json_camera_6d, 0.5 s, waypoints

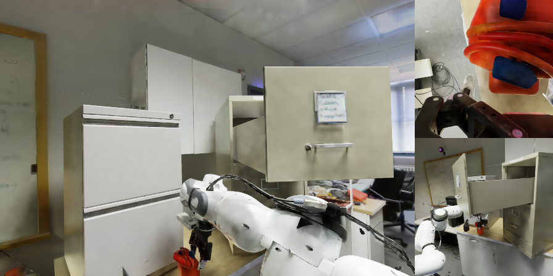R -44 490 781, -20 97 -16, -45 6 89, 84. Camera 555, -3 -100 2
{"arm": {"position": [-0.044, 0.490, 0.781], "rotation": [-0.873, -0.251, -0.418, -0.445, 0.058, 0.894], "gripper": 0.084}}

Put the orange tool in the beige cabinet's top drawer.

{"arm": {"position": [-0.051, 0.496, 0.782], "rotation": [-0.871, -0.274, -0.407, -0.429, 0.024, 0.903], "gripper": 0.031}}
